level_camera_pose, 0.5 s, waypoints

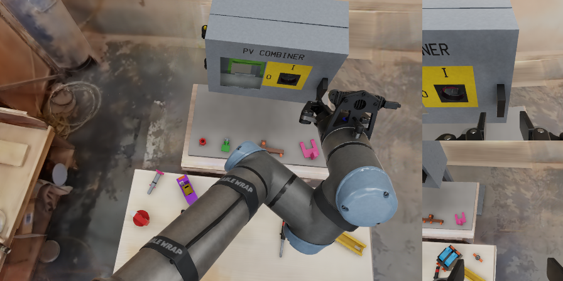R 481 440 96, 3 88 48, 100 -1 -5, 88. L 241 597 313, 13 58 81, 99 0 -16, 40. Camera 1769, -3 94 35, 100 3 0
R620610274503588548600499495088 L560649328513558581599500484040

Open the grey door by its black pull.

L563660343512557581599501484040
